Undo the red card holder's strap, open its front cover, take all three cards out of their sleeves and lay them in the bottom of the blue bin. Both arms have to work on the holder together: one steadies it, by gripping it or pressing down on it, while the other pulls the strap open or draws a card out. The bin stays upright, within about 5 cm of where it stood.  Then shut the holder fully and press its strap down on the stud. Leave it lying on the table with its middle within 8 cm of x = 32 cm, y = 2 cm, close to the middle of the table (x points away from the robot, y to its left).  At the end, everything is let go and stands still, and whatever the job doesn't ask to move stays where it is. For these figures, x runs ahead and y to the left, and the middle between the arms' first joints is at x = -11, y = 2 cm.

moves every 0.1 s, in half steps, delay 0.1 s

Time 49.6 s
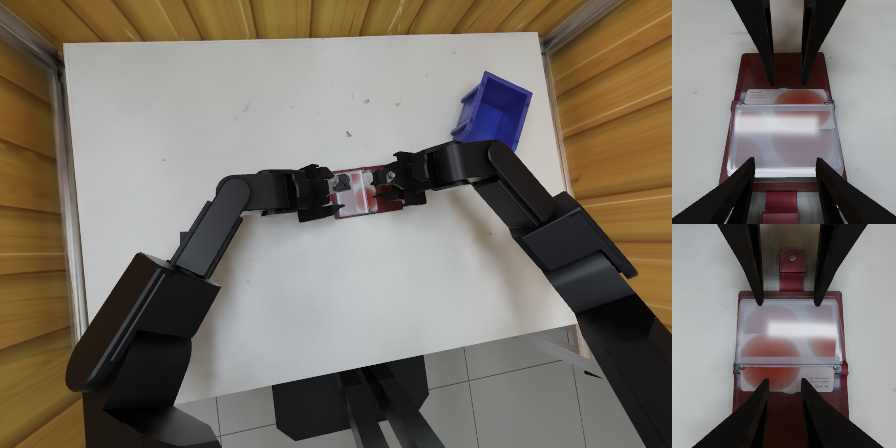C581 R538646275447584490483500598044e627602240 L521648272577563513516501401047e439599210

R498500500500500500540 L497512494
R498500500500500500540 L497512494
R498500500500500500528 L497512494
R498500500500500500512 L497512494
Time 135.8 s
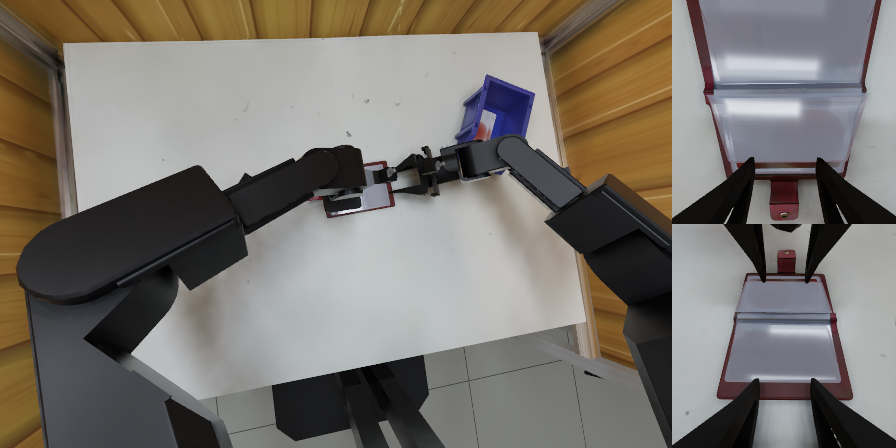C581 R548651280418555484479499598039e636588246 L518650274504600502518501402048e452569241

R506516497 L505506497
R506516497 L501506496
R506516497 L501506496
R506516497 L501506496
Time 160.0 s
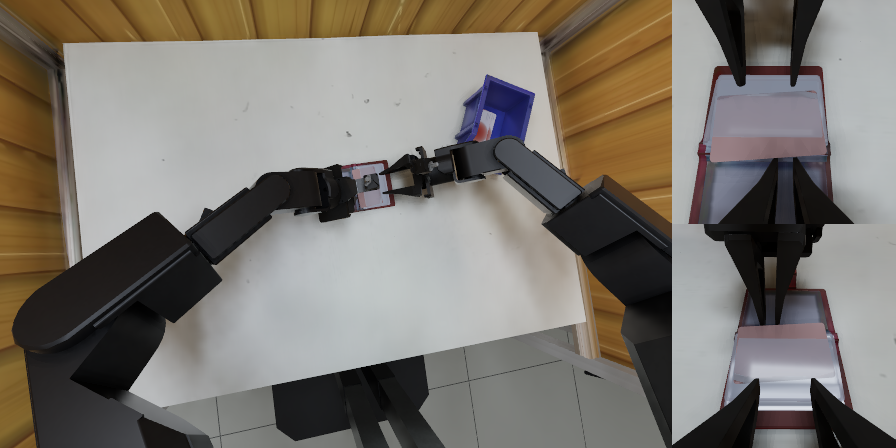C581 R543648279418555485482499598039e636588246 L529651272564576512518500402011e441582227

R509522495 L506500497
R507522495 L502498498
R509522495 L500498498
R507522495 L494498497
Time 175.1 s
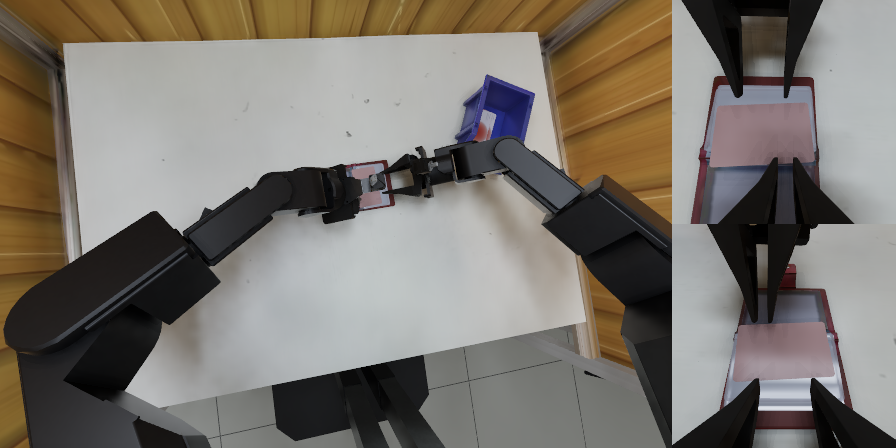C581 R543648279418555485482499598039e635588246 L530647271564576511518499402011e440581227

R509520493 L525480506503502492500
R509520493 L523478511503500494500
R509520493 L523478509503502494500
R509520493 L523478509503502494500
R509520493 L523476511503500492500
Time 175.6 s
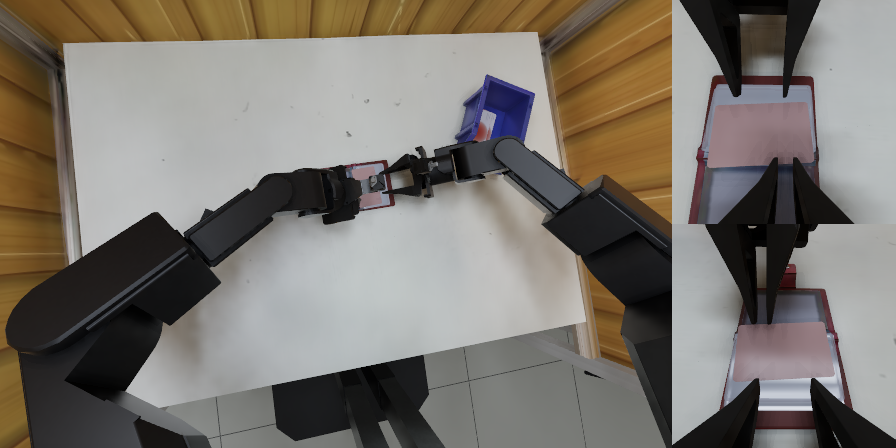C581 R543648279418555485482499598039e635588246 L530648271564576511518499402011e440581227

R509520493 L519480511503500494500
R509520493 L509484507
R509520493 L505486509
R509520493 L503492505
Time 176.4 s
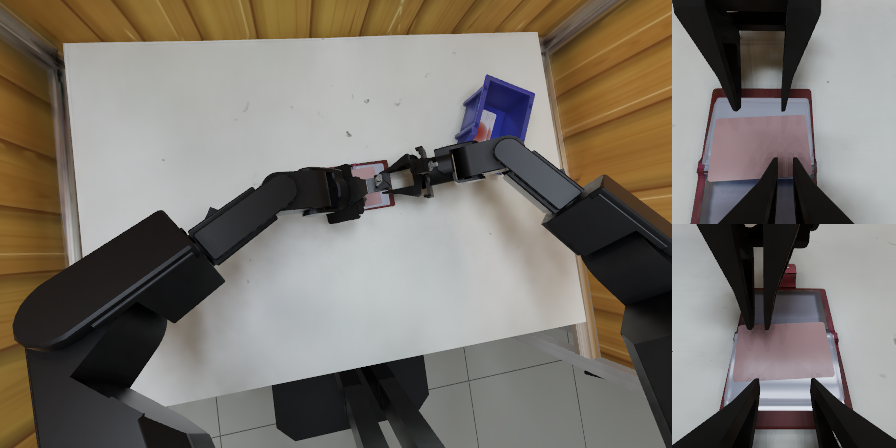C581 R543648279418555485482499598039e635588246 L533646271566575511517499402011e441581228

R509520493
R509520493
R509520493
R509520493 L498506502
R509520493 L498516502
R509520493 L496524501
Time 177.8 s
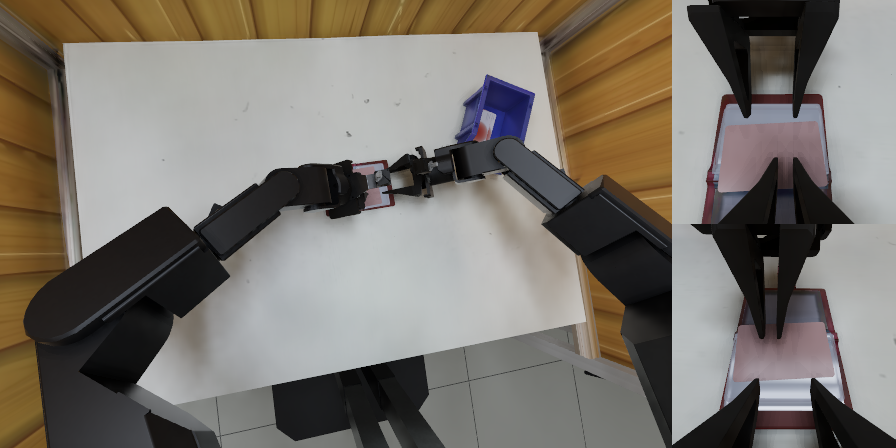C581 R543648279418555485482499598039e635588246 L534647274568573513517501402011e443582229

R509520493 L473528490
R509520495 L471528492497498506500
R509520493 L465528493497498506500
R509520493 L469526492497498506500
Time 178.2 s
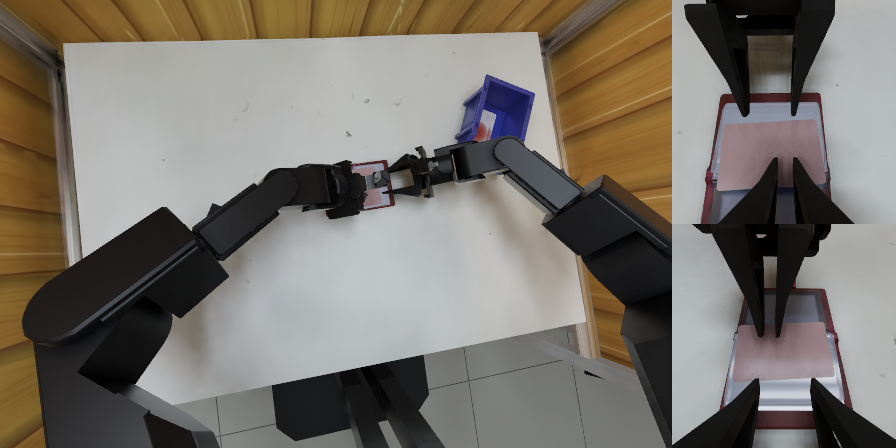C581 R543648279418555485482499598039e635588246 L533647273568572512516501401011e442582228

R509520493 L475526492497498506500
R509520493 L481524491495498505500
R509520493 L481524491495498505500
R509520493 L481524491497498504500
R509520493 L481524493
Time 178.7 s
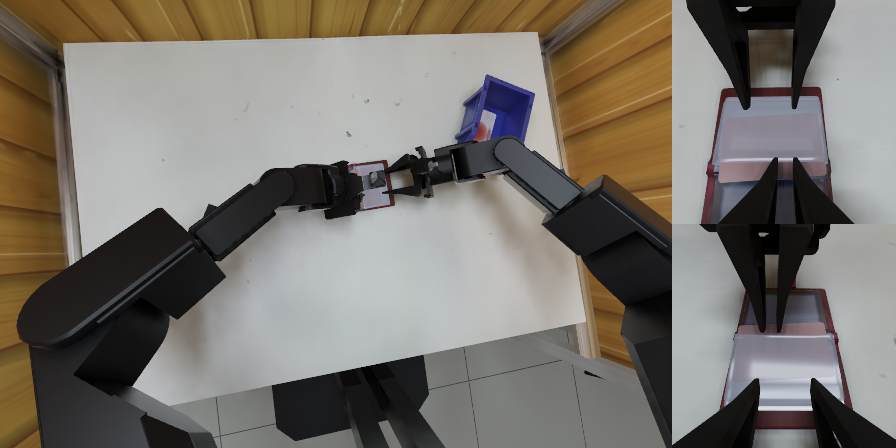C581 R543648279418555485482499598039e635588246 L532648273568573512517501401011e442582228

R509520493 L483522492495498503500
R509520493 L489518492
R509520493 L497508495
R509520493 L497506495
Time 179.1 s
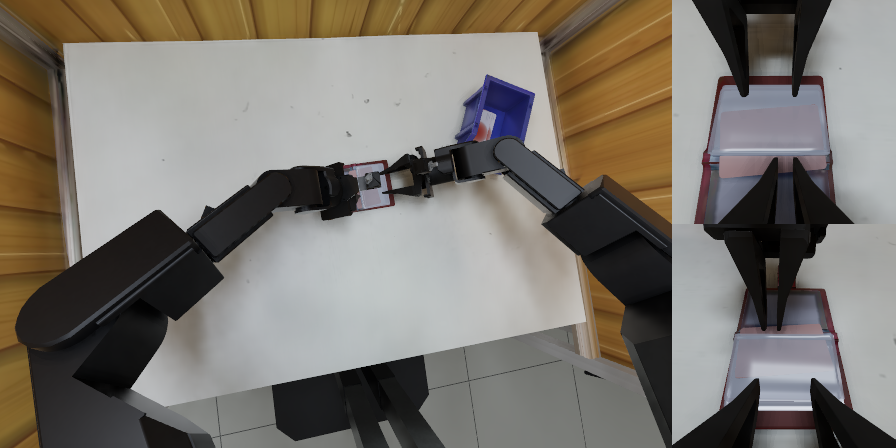C581 R543648279418555485482499598039e635588246 L530650273567573512517500401011e441582227

R509520493 L497506495
R509520493 L497506495
R509520493 L499506496
R509520493 L499506496
R509520493 L499506496
R509520493 L498504498
R509520493
R509520493 L500502500
R509520493 L500486500
R509520493 L500470502
R509520493 L475460503505502491500
R509520493 L450454509509502479500
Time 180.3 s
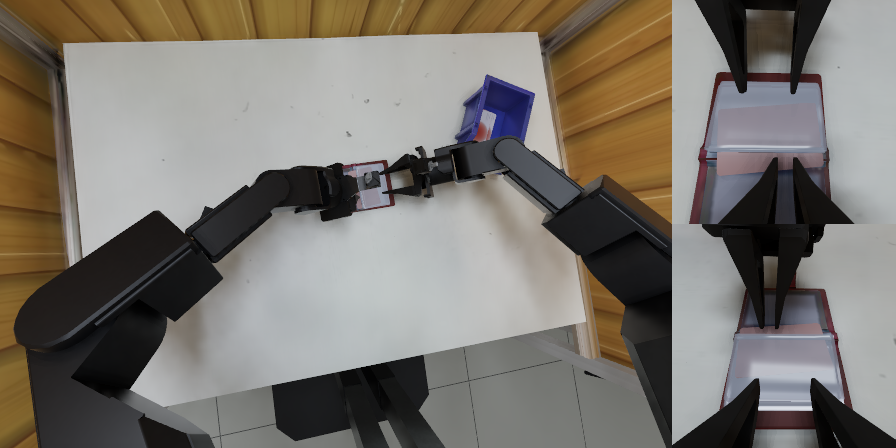C581 R543648279418555485482499598039e635588246 L529649271569572510517497401012e439581225

R507502495 L429458518510498473500
R505484497 L432460525510496469500
R505484497 L458474524509496481500
R496470497503500496500 L471496520508496487500
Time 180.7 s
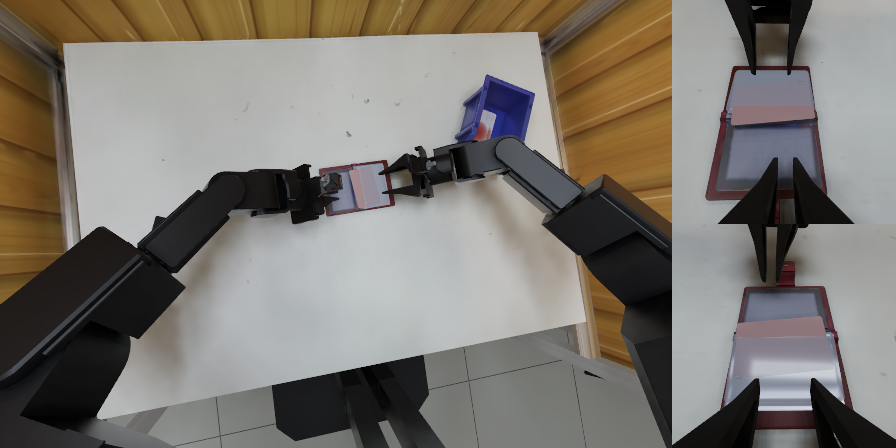C581 R543648279419557486482500598039e635588246 L516645271579561512517498401012e432579220

R488452502503500494500 L486504516509500481500
R470454498506498483500 L492502515506498487500
R461464503510498473500 L501492520505496497500e505510497
R464466499508496487500 L505488519
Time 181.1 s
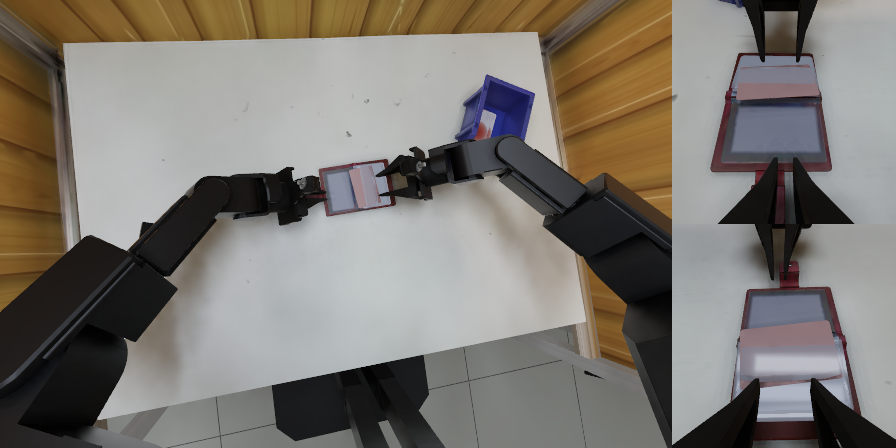C581 R540646278430570488485502599039e634587248 L512648271583553513517498401012e430580217

R455470490505494493500 L508486517
R465480491504498486500 L508488517
R462476497506496487500 L508486517
R462472497505496493500 L508488515
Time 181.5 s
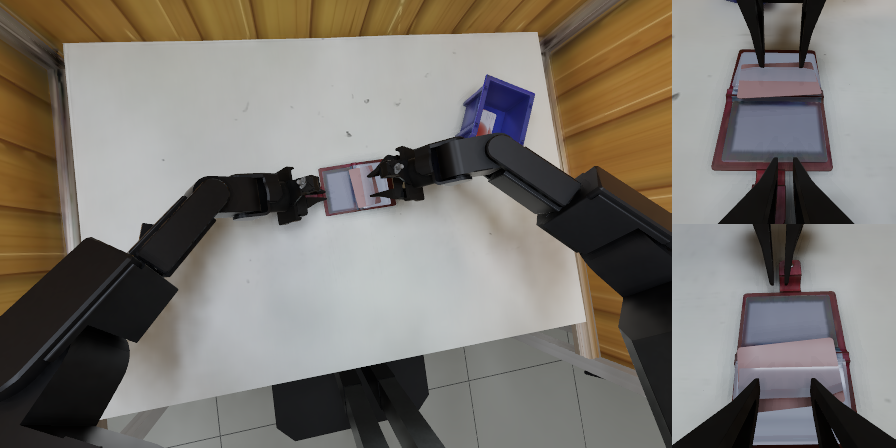C581 R534644276438577488484502599039e630586251 L512647271583554514517499402011e430581217

R470480498505496495500 L507488511
R482490498 L505490507
R484494502503498496500 L505490507
R485496504 L505490505
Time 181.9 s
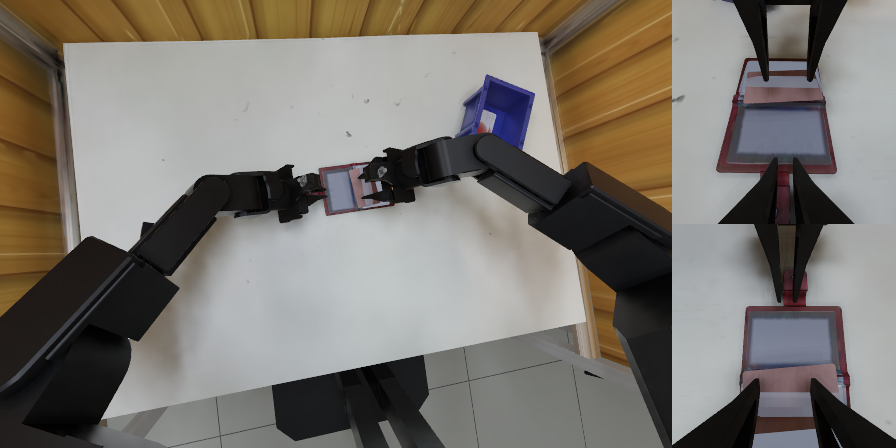C581 R531644275441580489482501598039e626586253 L512647272583554515518499402012e431581217

R483494504503498496500e483504504 L506492503
R489496507 L504494501
R489490509 L504496499
R497492508 L504496499
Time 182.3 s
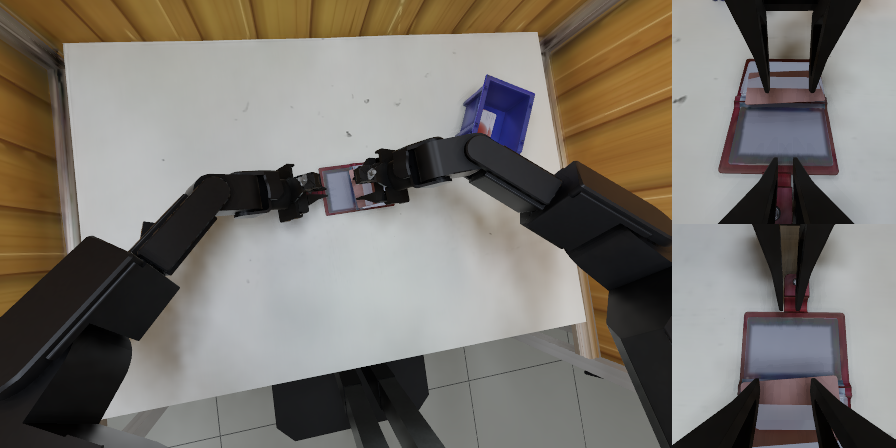C581 R528645275444582489481501598039e624587253 L512647273583553515518499402012e431581217

R501492508 L502496500
R501492508
R501492508
R501492508
R501494508
R501496506
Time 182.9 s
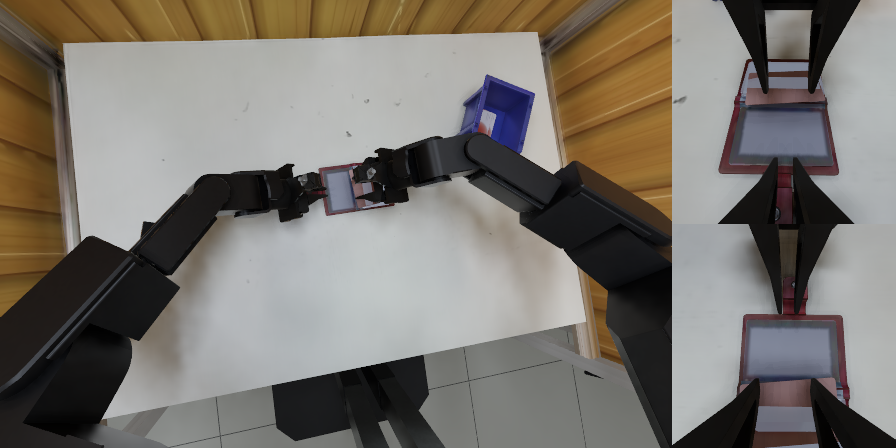C581 R528644275443582489482500598039e623587253 L512647273583553515518499402012e431581217

R501498504
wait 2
R502500500500502498540 L502498502500500500536
R502500500500502498540 L500498500500500500536
R500498498500500500540 L500500500500500500522
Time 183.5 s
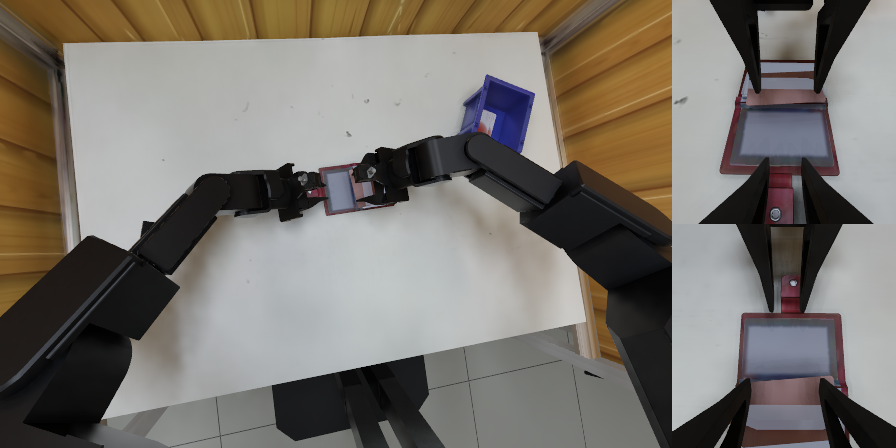C581 R528645275444582489482500598063e623587253 L512647273583553515518500402034e431581217

R500498500500500502527
R500498500500500500515
R502500500500500498505
hold
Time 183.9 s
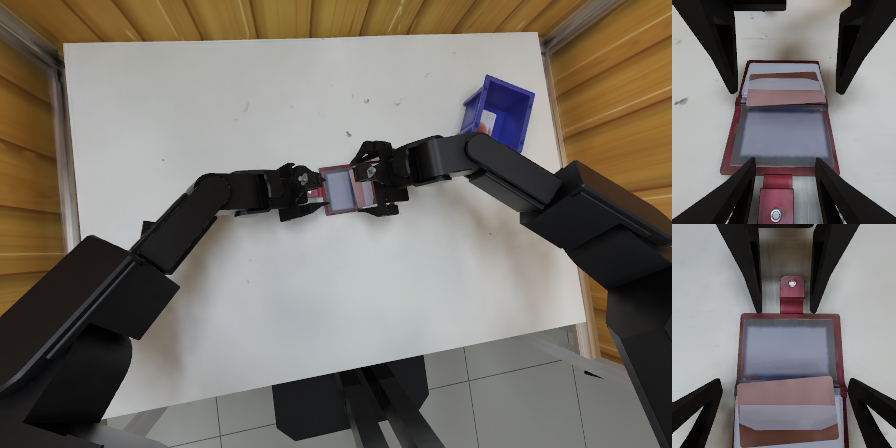C581 R528644276444582490482500598099e623587253 L512647273583553515518500402046e431581217

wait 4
R500506498500496500500 L500510500
R500512498500492500500 L500518500500502500500
R502512502500494498500 L502518498
R499512504500494498500 L500520498
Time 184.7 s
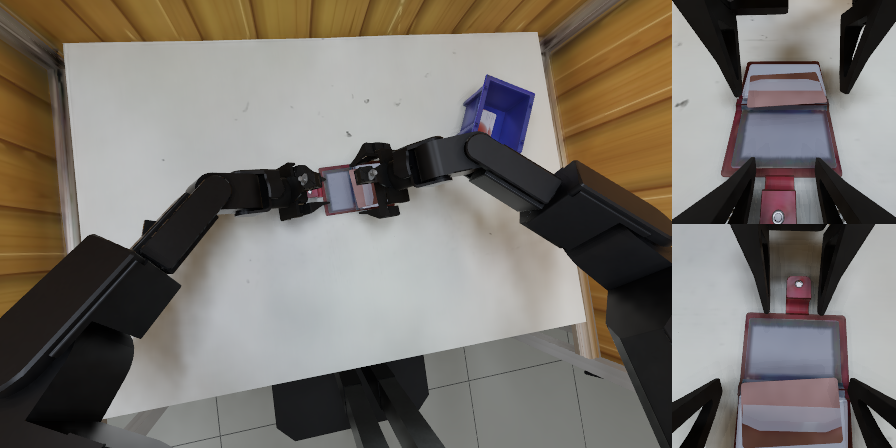C581 R529646275444582487479501598099e623587253 L513647274584553515517501401046e432581218

R494508501502492500500 L501522496
R492508503502492498500 L499526496
R494506503 L503526492
R493500505 L503528490
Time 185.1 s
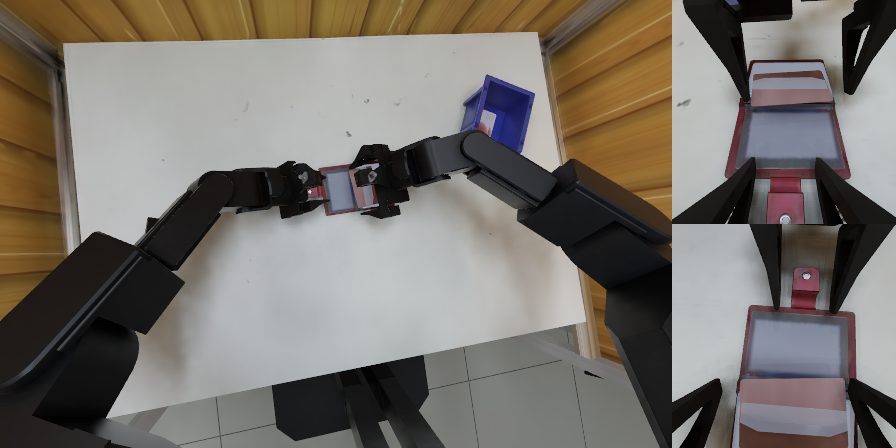C581 R529647274444582485475501597099e622586254 L513648275584552515517502402046e432582219

R495498503 L504528486
R495498503 L502528484
R495498503 L500526484
R495500503 L498524484
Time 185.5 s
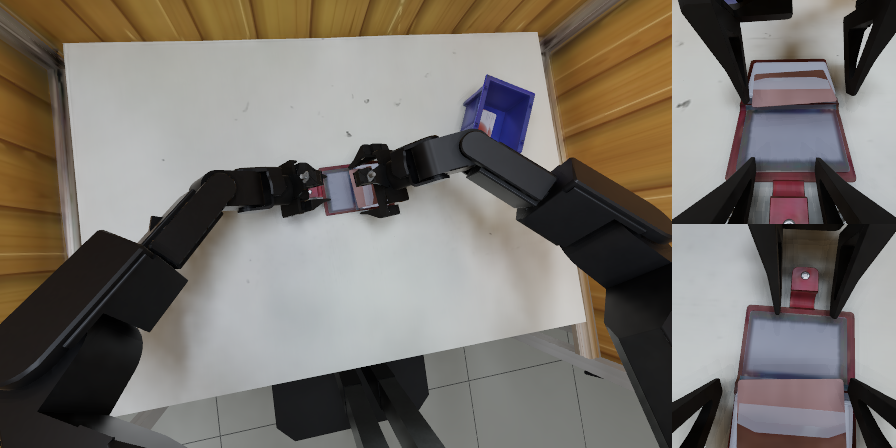C581 R528647275445582485475501597099e622586254 L513649275584552516517502402046e433582219

L500522484
L501522482
L501522482
L500518486
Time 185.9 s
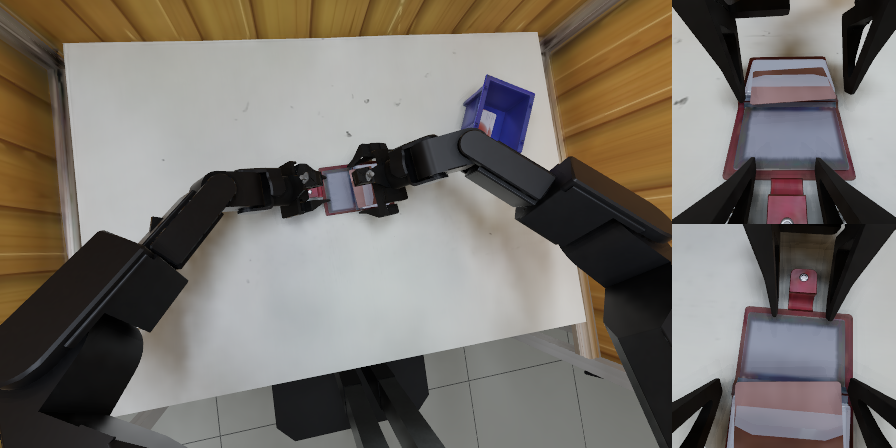C581 R528647275445582485474500597099e621586255 L513650274584552515517501401046e433583219

L501512492
L501512492
L501510492
R500504500 L501510492
R500510500 L501510492
R498514498 L501510492
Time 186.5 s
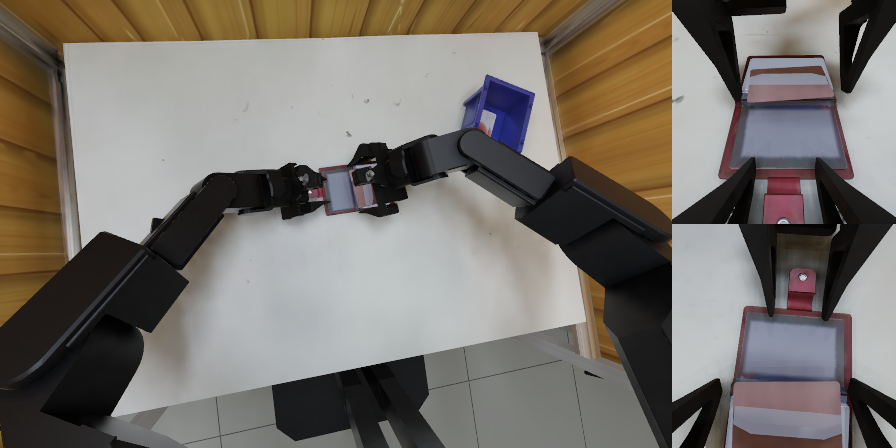C581 R528648275445582486474500597099e621586255 L513650274584552515517501401046e433583219

R499516496 L501510492
R501512494 L501510492
R501508494 L499510492
R501506494 L501510492
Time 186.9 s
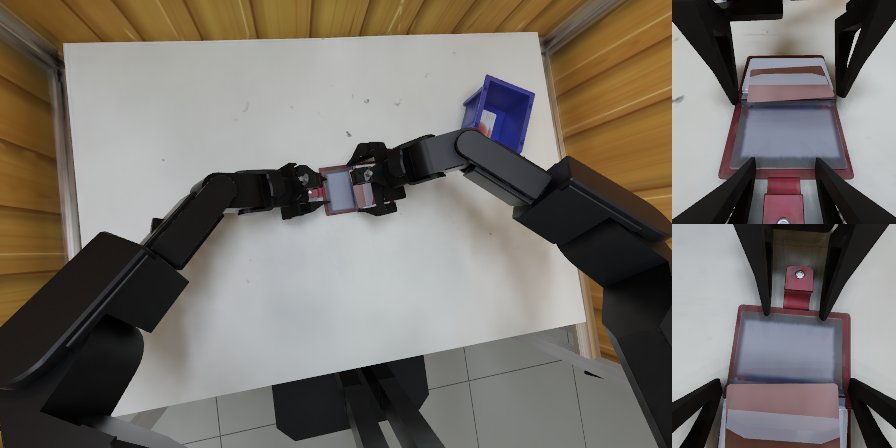C581 R528649276445582486474499597099e620586255 L513650274584552515517501401046e433583219

R501506494 L501510492
R501506492 L501510492
R501506492 L501510492
R501504496 L501510492
R501504496 L501510492
R501504496 L501510492
R501504496 L501510492
R501504496 L501510492
L501510492
L501510492
L501510492
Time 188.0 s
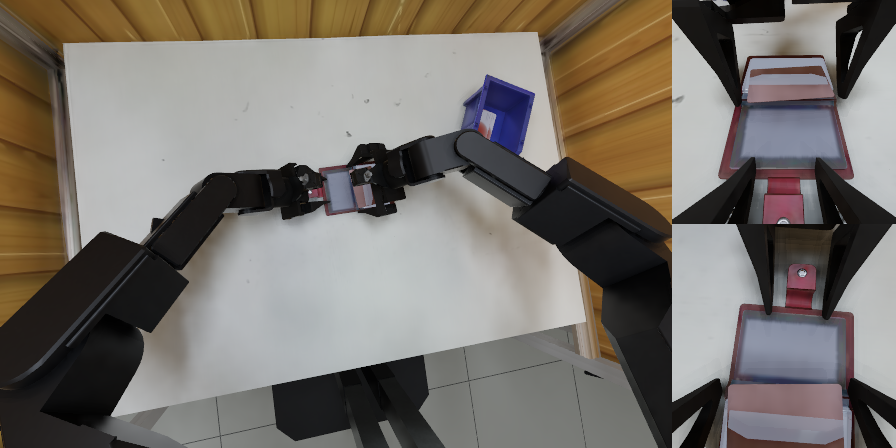C581 R528649275445582486474500597099e620587254 L513650274584552515517501401046e433583219

L501510492
R500500500500500502494 L501510492
R500500500500500502494 L501510492
R504502501500500500487 L501510492
R502500502500500500487 L501510492
R502500502500500500487 L501510492
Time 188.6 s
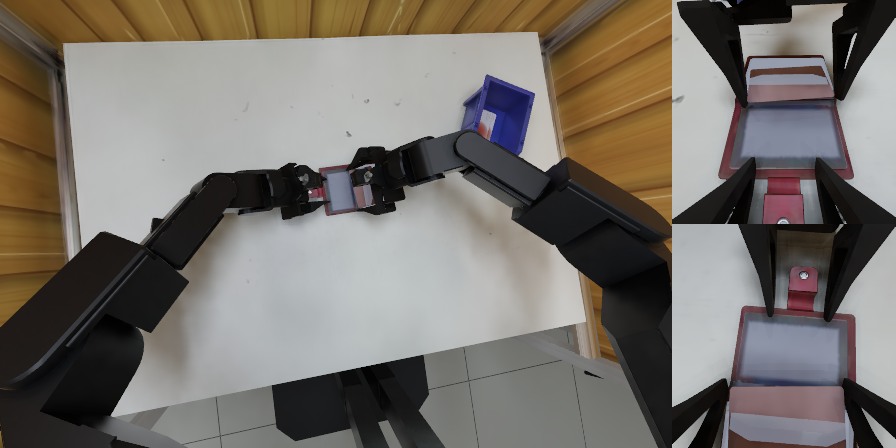C581 R527649275444581485474500597086e620587254 L513650274584552515517501401046e433583219

R501500504500500500488 L501510492
R501500504500502500494 L501510492
R501500504500502498494 L499510492
R502500502500500498494 L501510492
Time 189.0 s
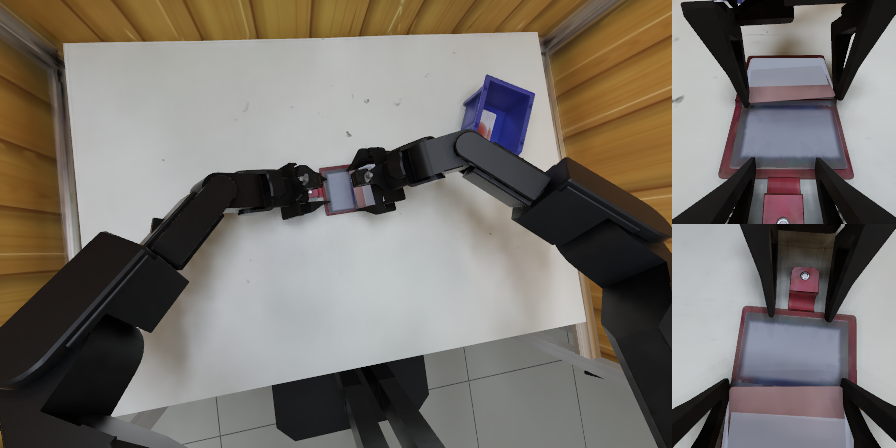C581 R527649275444581485474500596086e620587254 L513650274584552515517501401046e433583219

L501510492
L501510492
L501510492
L501510492
L501510492
L499510492
L499510492
R496500499 L501510492
R490500497 L499510492
R486498496 L501510492
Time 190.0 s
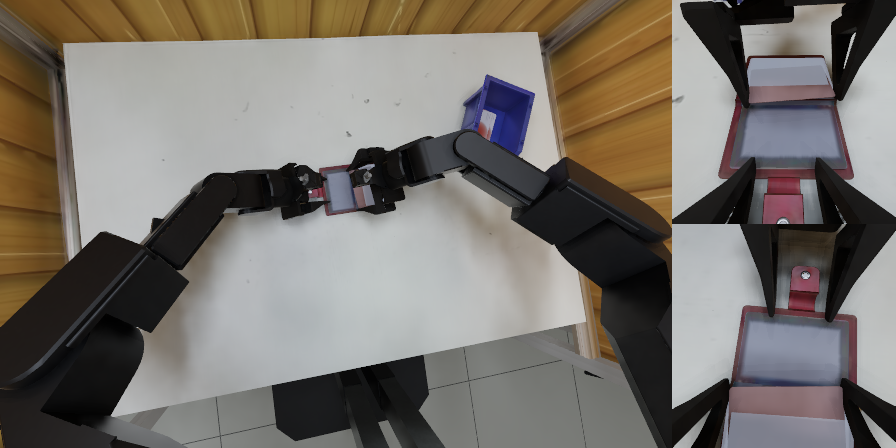C581 R527649275445582485473500596086e620587255 L513650274584552515517501401046e433583219

R480496495 L501510492
R475494492 L501510492
R471494492 L499510492
R471492492 L499510492
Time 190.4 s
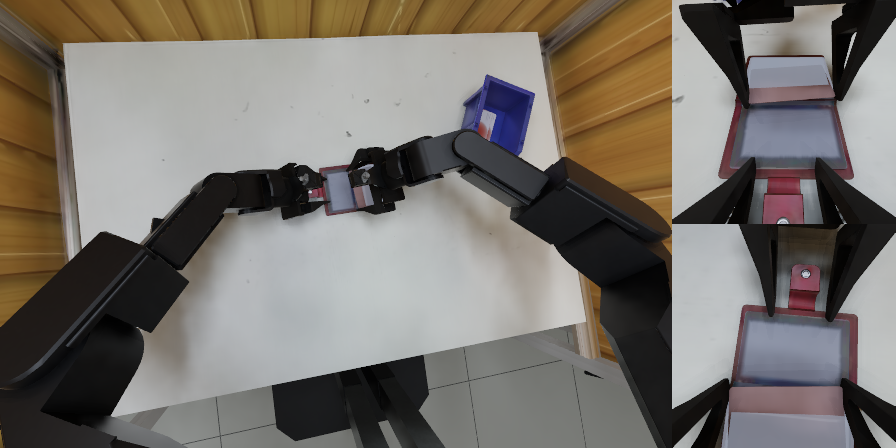C581 R527649275446583485474500596086e619587255 L513650274584552515517501401046e433583219

R473492494 L501510492
R473492494499500506490 L501510492
R473492492499500506490 L501510492
R473492492 L501510492
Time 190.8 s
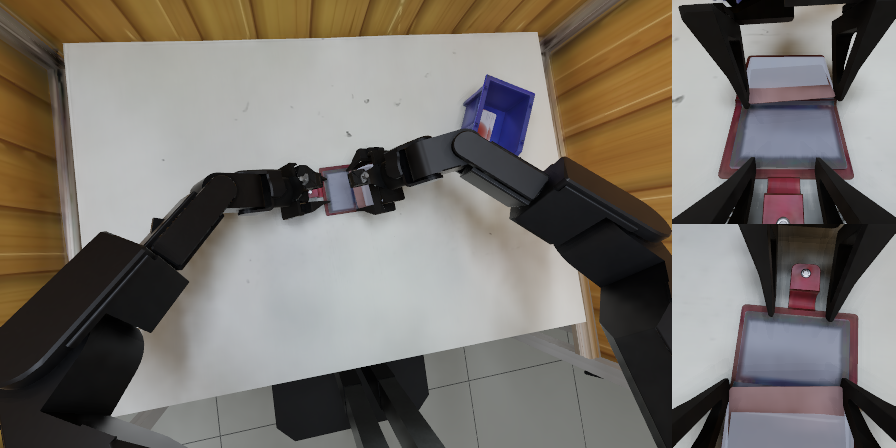C581 R527649275447583485474501596086e619587255 L513650274584552515517501401046e433583219

R473492494 L501510492
R473492494501500506490 L501510492
R473492494 L501510492
R473492492499500506490 L501510492
R480490495499500506490 L501510492
R488488496 L501510492
R494488499 L501510492
R492488499 L499510492
R492488497 L501510492
R488490496 L501510492
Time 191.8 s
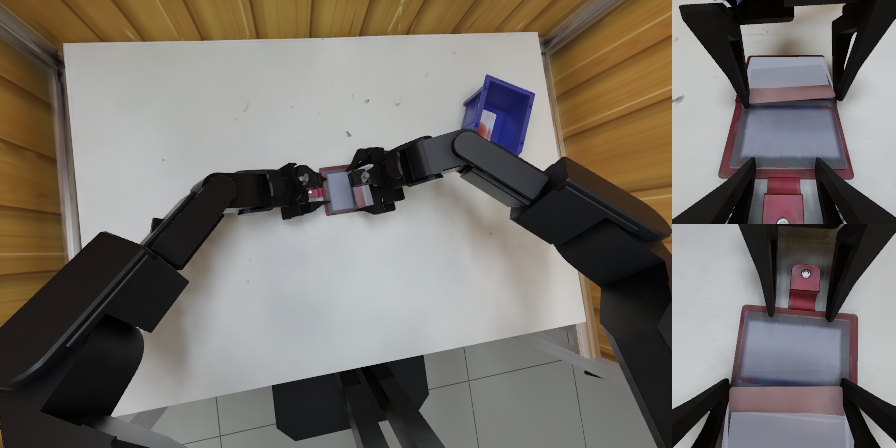C581 R527649275447583485474501597085e619587255 L513650274584552515517501401046e433583219

R483488494 L501510492
R481488493 L501510492
R477488493 L501510492
R473486492 L501510492
R469486492501498506490 L501510492
R469486490501498506490 L501510492
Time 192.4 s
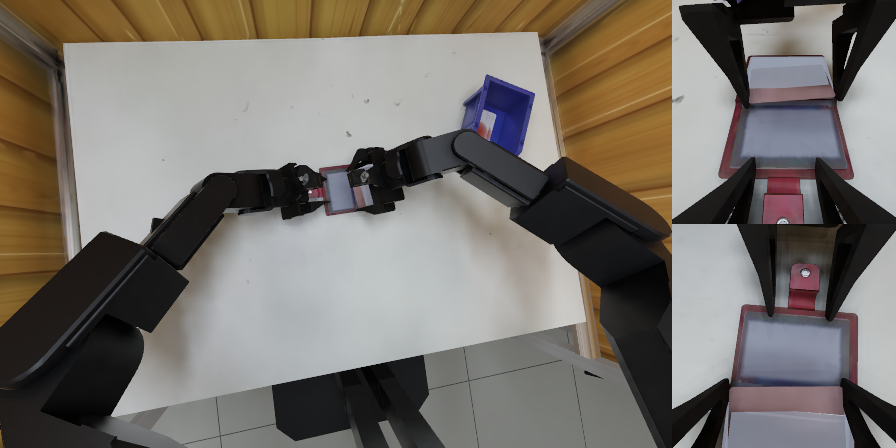C581 R527649275447583485474501597085e619587255 L513650274584552515517501401046e433583219

R469486490499498506490 L501510492
R469486490499498506490 L501510492
R469486490499498508490 L501510492
R469488490499498508490 L501510492
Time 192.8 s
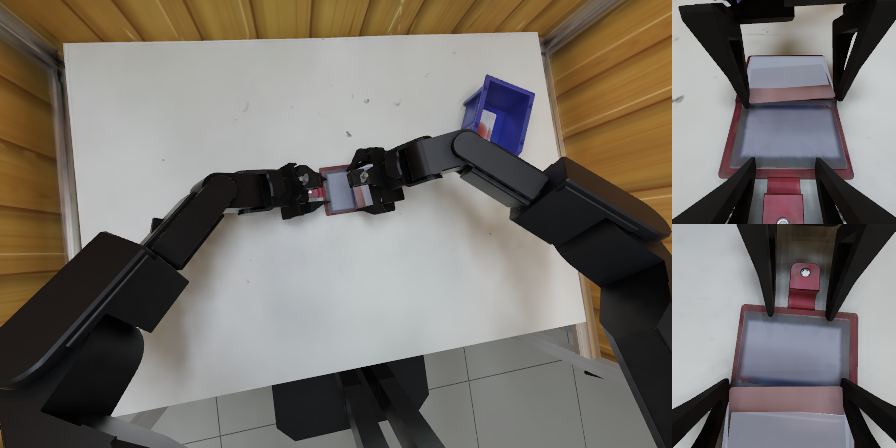C581 R527649275447584485474501597085e619587255 L513650274584552515517501401046e433583219

R469488490499498508490 L501510492
R469486490501498508490 L501510492
R469486490501498508490 L501510492
R469486490501498508490 L501510492
R475488492501498508490 L501510492
R478490495501498508490 L501510492
R482490496501498506490 L501510492
R488494496 L501510492
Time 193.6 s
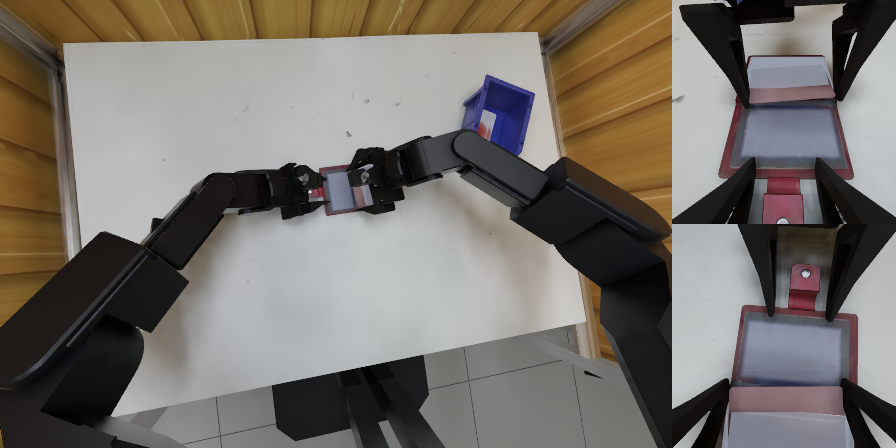C581 R527649275447583485474501597085e619587255 L513650274584552515517501402046e433583219

R492496499 L501510492
R496496499 L501510492
R496496499 L501510492
R496496499 L501510492
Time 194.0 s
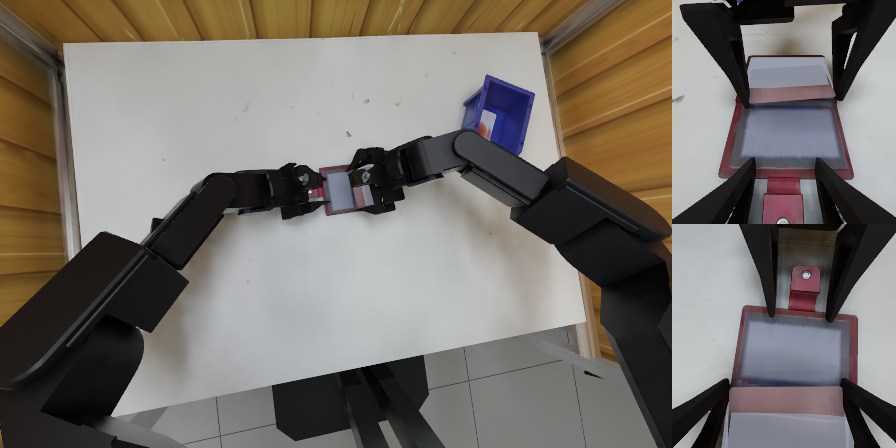C581 R527649275446583485474500596085e619587255 L513650274584552515517501402046e433583219

R496496499 L501510492
R496496499 L501510492
R496498499 L501510492
R496496499 L501510492
R496496499 L501510492
R496496499 L501510492
R496496499500500502514 L501510492
R496496499500500502512 L501510492
R496496499500500502509 L501510492
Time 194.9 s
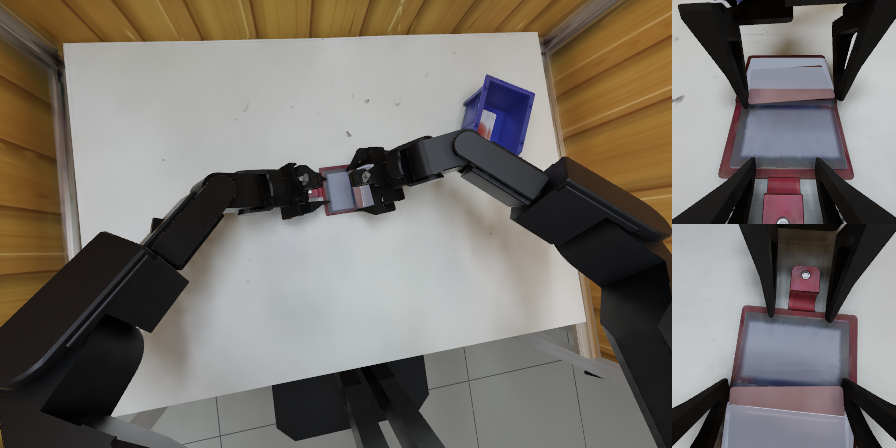C581 R527649275445582485474500597091e620587255 L513650274584552515517501402046e433583219

R495496495 L501510492
R495496495 L501510492
R496496497 L501510492
R496498497500504502500 L501510492
R494498497500510502500 L501510492
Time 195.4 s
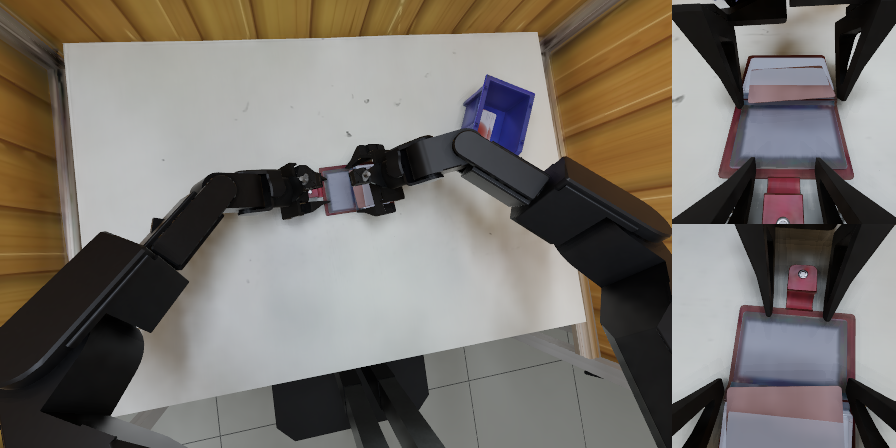C581 R527649276445582486476500597096e620587255 L513650274584552515517501402046e433583219

R497500492500506502500 L501510492
R497500490 L501510492
L501510492
R502498502 L501510492
